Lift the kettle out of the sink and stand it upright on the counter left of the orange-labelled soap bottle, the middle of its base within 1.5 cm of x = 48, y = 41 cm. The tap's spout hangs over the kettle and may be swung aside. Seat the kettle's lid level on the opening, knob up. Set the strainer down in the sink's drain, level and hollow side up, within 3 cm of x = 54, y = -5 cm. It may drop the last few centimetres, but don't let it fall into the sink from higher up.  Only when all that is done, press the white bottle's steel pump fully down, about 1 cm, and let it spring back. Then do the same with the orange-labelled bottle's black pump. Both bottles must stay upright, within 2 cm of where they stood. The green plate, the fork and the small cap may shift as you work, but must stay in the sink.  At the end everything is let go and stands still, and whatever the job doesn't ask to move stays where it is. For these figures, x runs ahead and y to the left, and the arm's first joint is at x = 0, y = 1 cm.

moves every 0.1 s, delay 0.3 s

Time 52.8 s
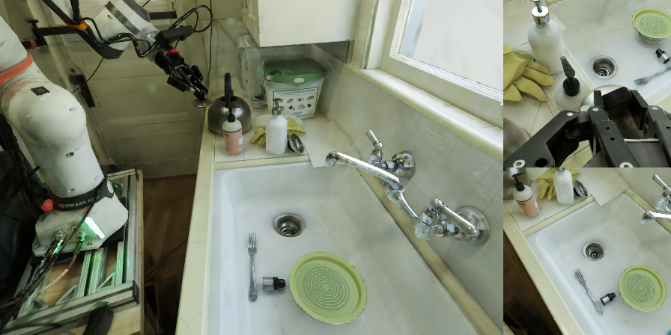C535 R458571453569566469459499409031e385465375

R488503555503484500490
R488504560503482500490
R490503551503485500490
R490505553502486500490
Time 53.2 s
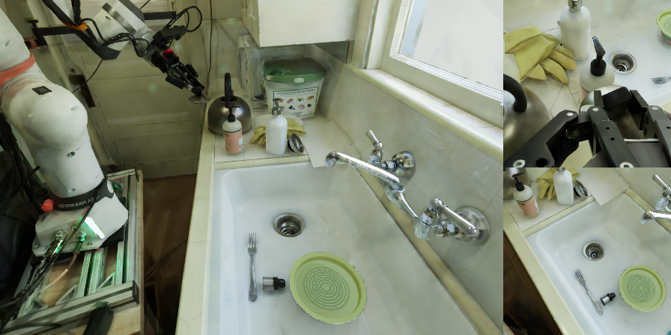C535 R454572464572566479472500404031e387465379

R491506556502486500490
R490508562502485500490
R491507554502487500490
R494509555502488500490
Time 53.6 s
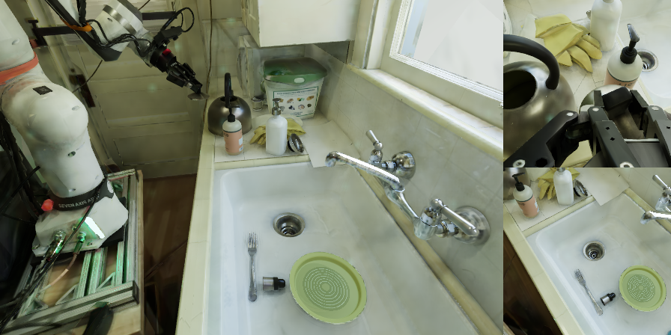C535 R451573475574566488484500401031e390465383

R497510556503488500490
R498510556503488501490
R498509548503490501490
R504507540503493501490
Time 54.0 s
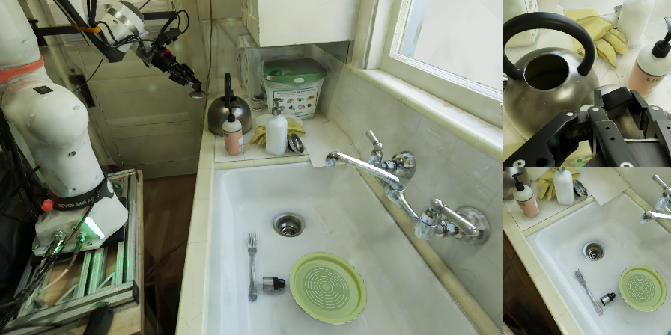C535 R449576487575566495494500400031e394467390

R509506534503494500490
R512504530503495500490
R514504526503496500490
R513503524503496500490
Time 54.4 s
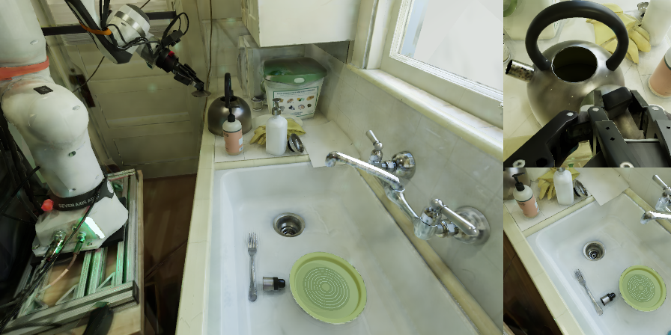C535 R450578495575566499499500400031e399468396

R511503523503496500490
R509503522503496500490
R509502521503496500490
R509502521503496500490
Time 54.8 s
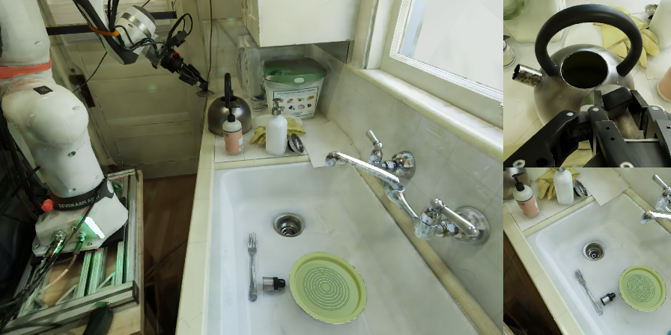C535 R454579498575566499499500400031e401470399

R507502520503496500490
R505501518502496500490
R503501517502496500490
R502500516502495500490
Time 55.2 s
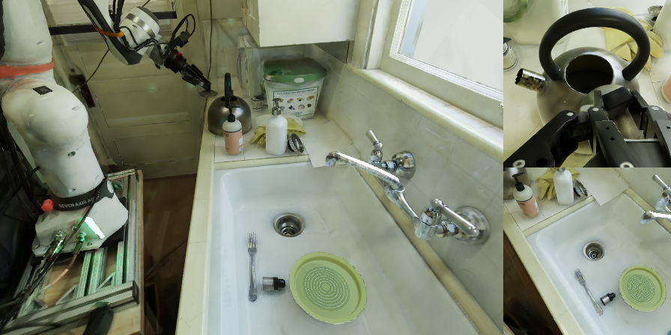C535 R456580499575566499499501400031e403470400

R502499515502495500490
R502499515502496500490
R501499512502497500490
R500500509
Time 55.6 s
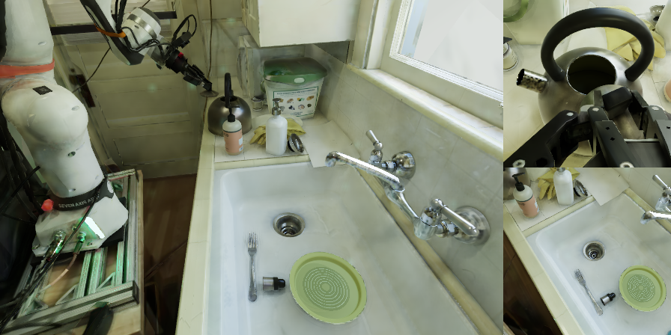C535 R456580500575566500499501400031e403471401

R499500506
R498500503
R498500501
hold
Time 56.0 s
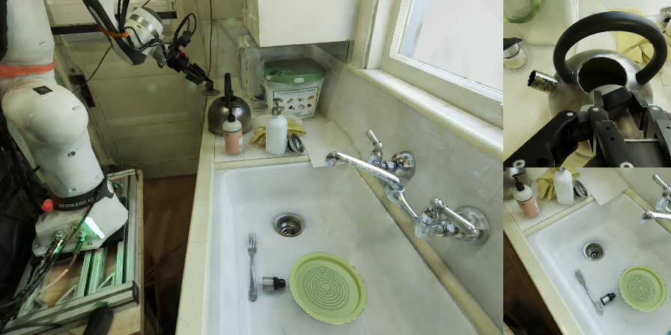C535 R457580504575566503502502400031e404471402

hold
hold
R501499498
hold
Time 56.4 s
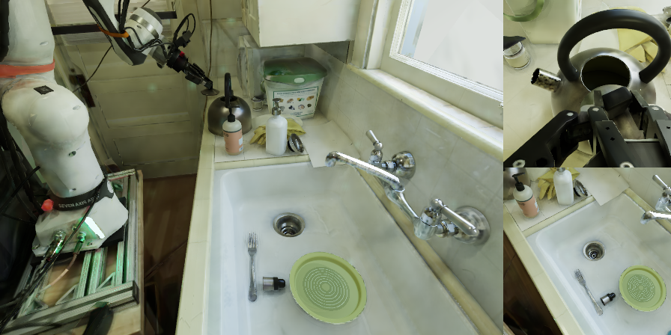C535 R456580504575566504503502400031e404471402

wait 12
R513503499
R527507500501500499490
R537510501
R538513503502500500490
R533516505
R521514508
R516513510
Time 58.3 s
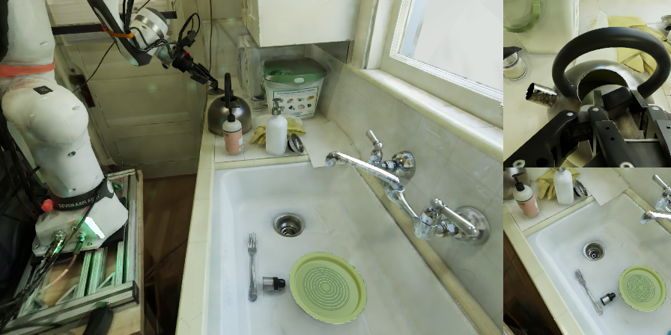C535 R465580503576565503502503400031e406472402

R513512510502499501490
R511510510
R511510509
R511510509
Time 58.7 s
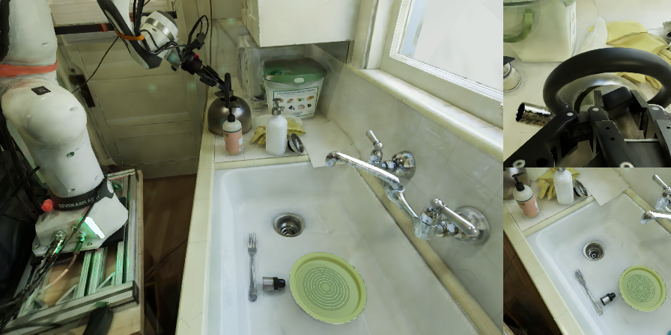C535 R471582502576565503502503400031e408473403

R508510509
R506512508
R504514508
R503516508
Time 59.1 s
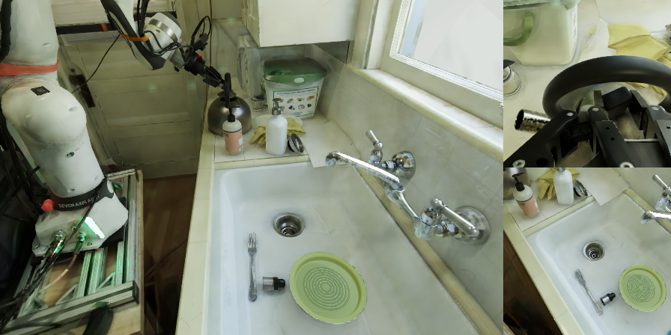C535 R474583503576564503502503400031e410473404

R502517508
R502515508
R502512508
R502509508
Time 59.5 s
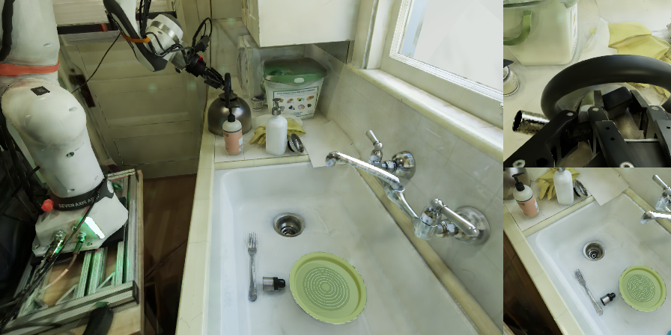C535 R474585503576564503502503400031e410474405

R502508508
R502507507
R502505505
R501503503
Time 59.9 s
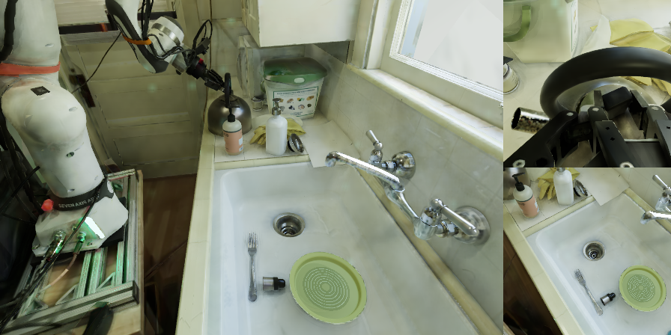C535 R474587503576565504502504400031e411475406

hold
hold
hold
hold
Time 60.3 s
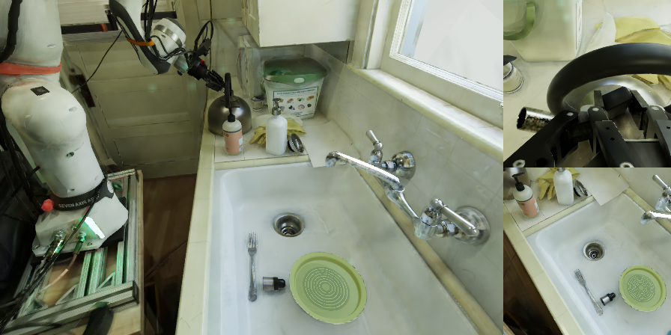C535 R474588505576565505502505400031e412475407

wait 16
R500500498500500500516
R500500498500500500516
R500500498500500500516
R499499500500500500508
R498498502
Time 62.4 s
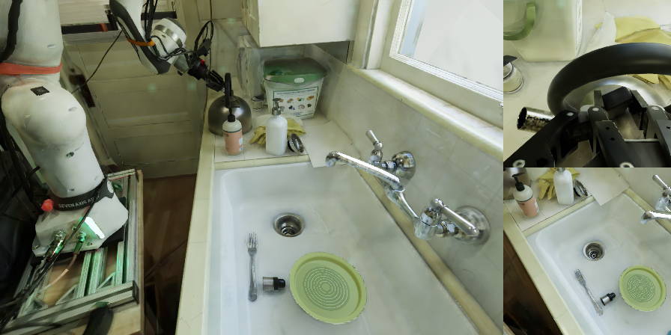C535 R475588505576565504502504400039e412475407

R498498503
R498498503
R499498502
R499498502
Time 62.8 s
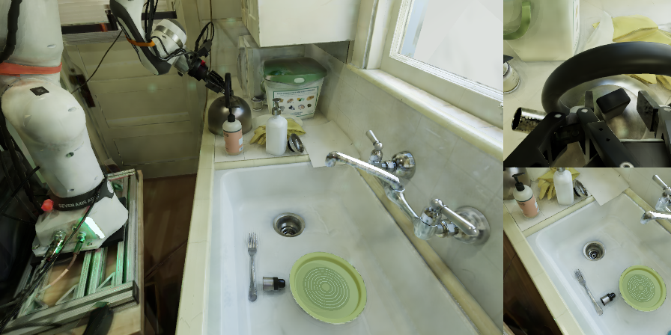C535 R475589504575566504502504400047e413475407

R500498501
R500498501
R488490500
R475482499
R468477487500506500500
R465475472498513501500
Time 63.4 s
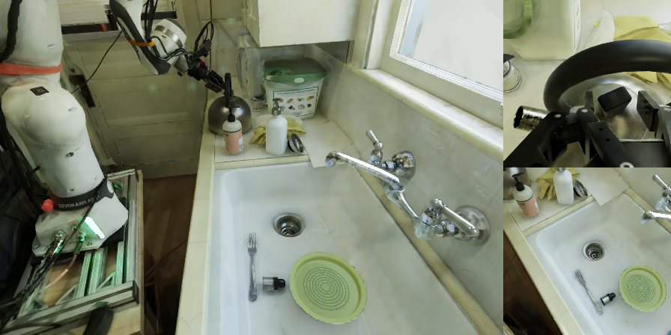C535 R474588505575566505502504400047e412475406

R473480467497514501500
R476481461497516501500
R480484458497517502500
R481486458497518502500
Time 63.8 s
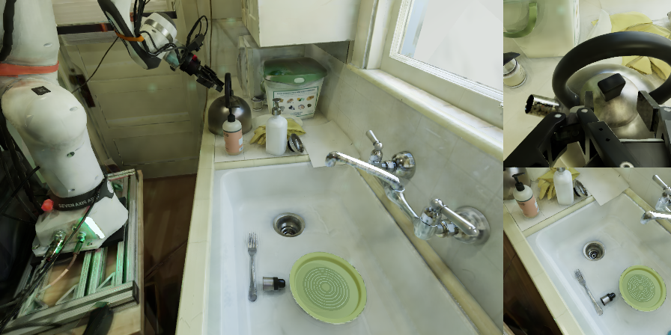C535 R465582503575566500496506400047e408473404

R485490467497514502500
R486492471497512502500
R487494474497511502500
R487495475497511501500
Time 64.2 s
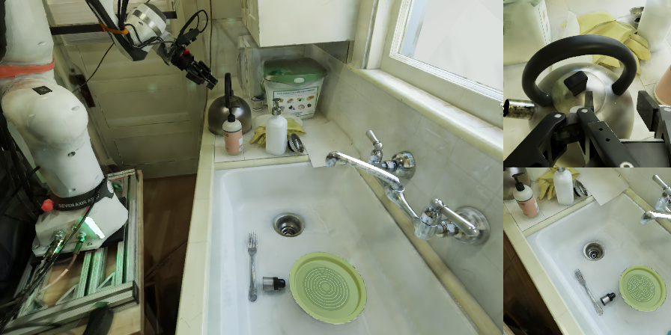C535 R461577494573567489481504402047e404471400

R488495477498510501500
R488495480498508501500
R489495481498508501500
R489495482498507501500
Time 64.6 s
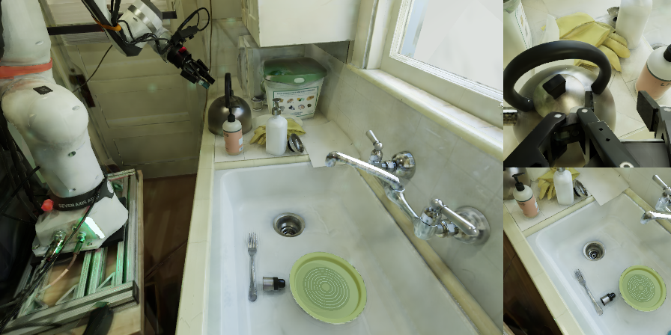C535 R459575489571567482473502404047e402470399

R489496482498507502500
R489496482498507502500
R491497485498506501500
R492498487498504501500
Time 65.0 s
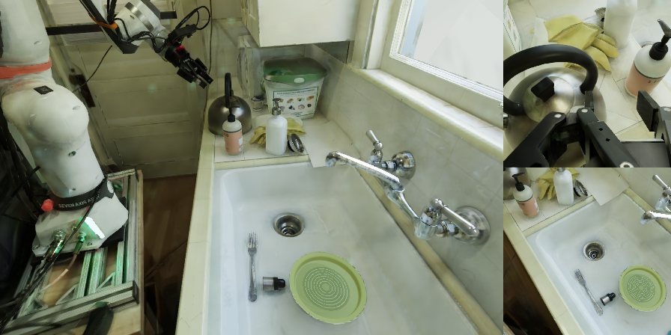C535 R457574487570568478468502405047e401469398

R493499490498503501500
R493500490498503501500
R493500490498503501500
R493500490498503501500
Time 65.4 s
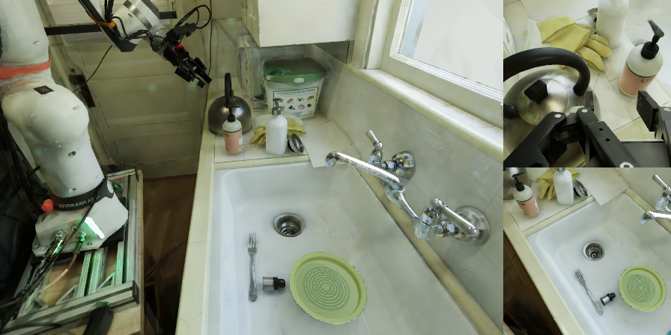C535 R457573485569568476466502406047e400469397

R494500493
R496499495
R499500497
hold
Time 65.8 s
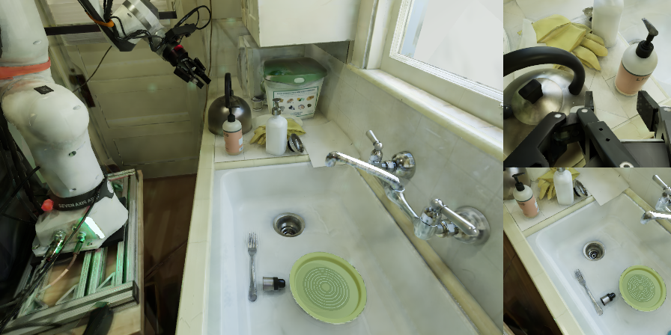C535 R455573483568568474464500407047e400469397

hold
hold
hold
R507497490503506504500
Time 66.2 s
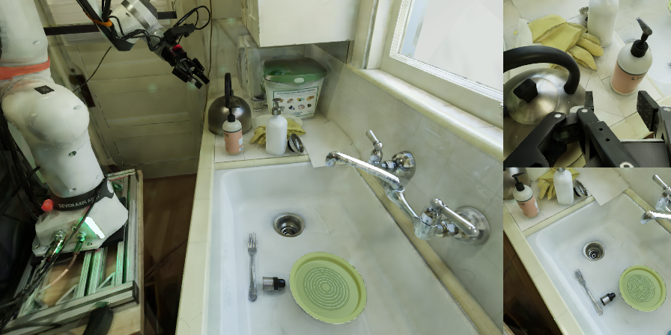C535 R455573483568568473463500407047e400469396

R512493480507512509500
R519489472510516512500
R523487470511517514500
R524487469512517514500
R523488469512516514500
R523490471512516513500
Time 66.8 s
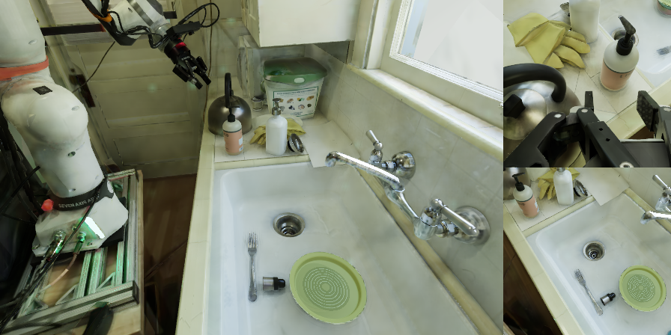C535 R458571476556576468448502414047e399467392

R524491472512516512500
R525493473512517511500
R527495474512517510500
R529497475512518508500
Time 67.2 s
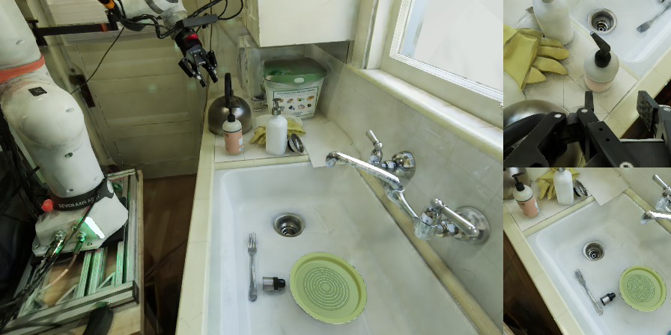C535 R464567466538586467431503428047e396466385

R531498476512519507500
R533499477512519506500
R534500477512520504500
R536501478512521503500
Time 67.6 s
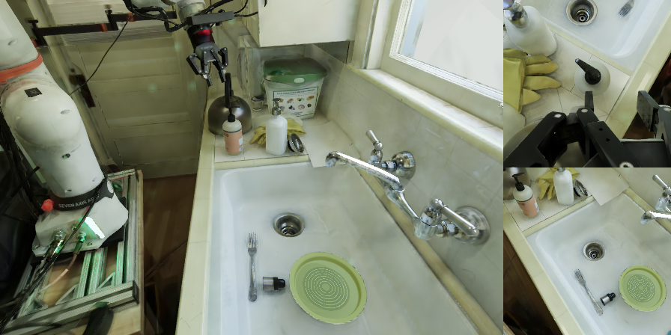C535 R472566457523593470416503445047e396465381

R537501479511523502500
R537502480511524502500
R538501480511524502500
R540501482511524502500
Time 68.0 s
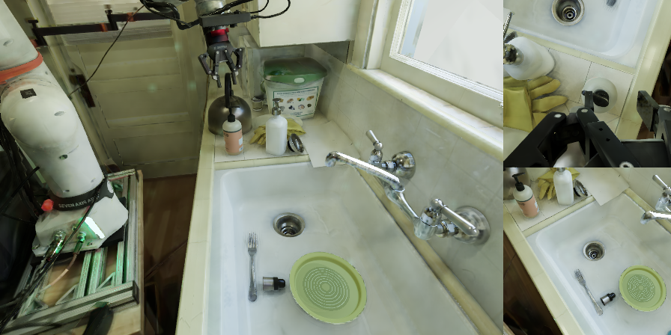C535 R481565449512596476406503466047e397465379

R542501483510524502500
R548503487509524503500
R553506492507524504500
R545507498505517503500
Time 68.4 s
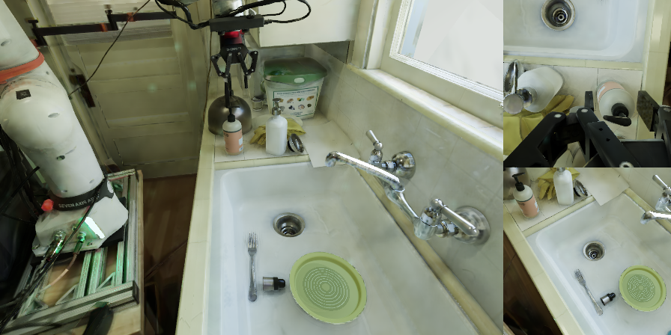C535 R490565441504599485400502490047e400465378

R548511503503516504493
R550513506502516505493
R550512506501515506495
R554514506500515507493
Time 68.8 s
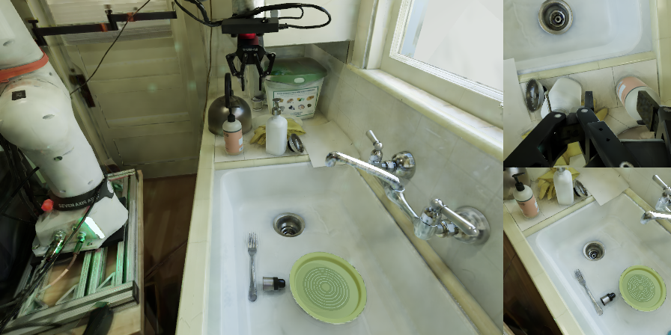C535 R500566437498600492401499511045e406466379

R557515506500515508493
R559516508499515508495
R548514507499511507500
R548518509499511507493
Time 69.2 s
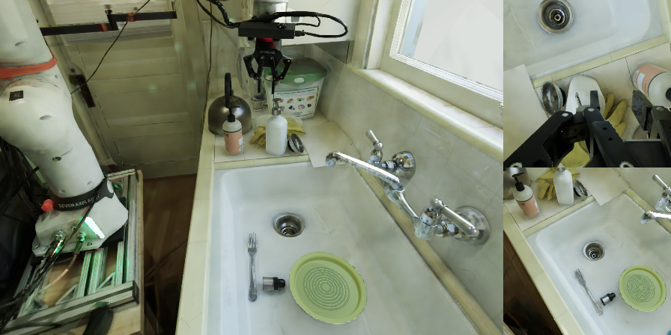C535 R512568438492600495404494526033e416469384

R548521512499513508493
R549522513499514508495
R548530517498515508500
R544537521498515508500
